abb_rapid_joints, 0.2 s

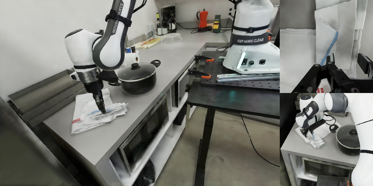R joints 25 52 10 -96 -16 148 -1, 547 386 70, 2 1 -100, -72 69 -1, 47. Camera 112 721 459, 45 -70 -55, -88 -43 -17
MoveAbsJ [25.4,52.1,9.8,-95.9,-16.2,147.8,-0.9], vmax, fine, tool0;
g_MoveTo 47.0;

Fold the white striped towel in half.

MoveAbsJ [23.9,42.7,12.2,-100.7,-14.4,142.0,-1.7], vmax, fine, tool0;
g_MoveTo 78.5;
